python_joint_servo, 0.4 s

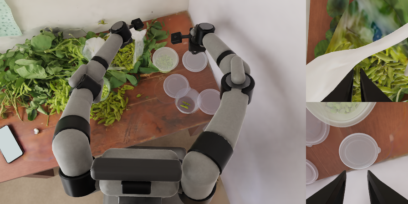R joints -70 24 -81 -54 8 19 -61, 547 -204 123, 1 -1 -100, 100 -1 1, 33. L joints -45 2 -35 -49 -24 53 -56, 598 112 71, 15 -8 -99, -82 -57 -8, 10. Camera -27 -28 1186, 29 0 -96, 3 -100 1
right.servo_j([-1.227, 0.421, -1.409, -0.942, 0.145, 0.334, -1.070])
right.gripper.move(0.033)
left.servo_j([-0.789, 0.030, -0.605, -0.860, -0.426, 0.921, -0.983])
left.gripper.move(0.010)

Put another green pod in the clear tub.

right.gripper.move(0.034)
left.servo_j([-0.819, 0.108, -0.698, -0.988, -0.357, 1.001, -1.028])
left.gripper.move(0.009)
